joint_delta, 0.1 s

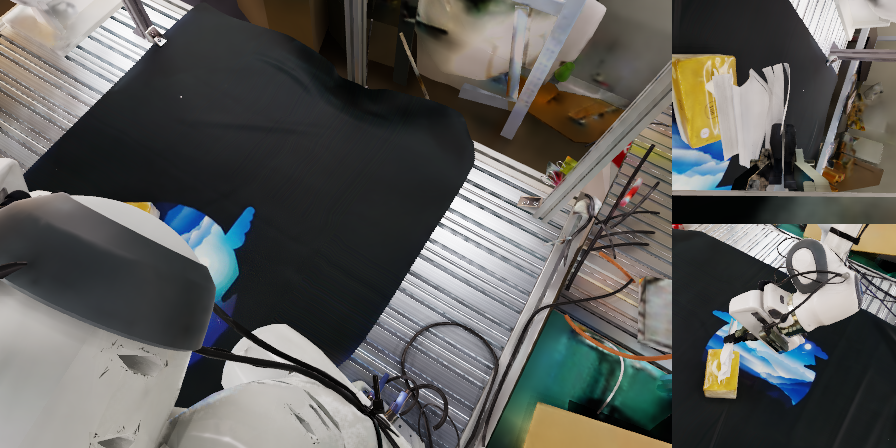R joints 77 10 -70 -137 -71 140 79, 45 556 206, 68 41 -61, 51 34 79, 0. Camera 12 -28 859, 33 25 -91, 55 -83 -3

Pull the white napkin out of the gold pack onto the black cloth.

R510471492502480487506499
